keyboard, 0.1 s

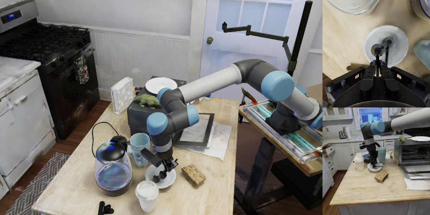R 25 856 754, 15 98 14, -69 0 72, 9. Camera 951, 0 58 81, 100 0 0

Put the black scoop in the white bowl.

> x9
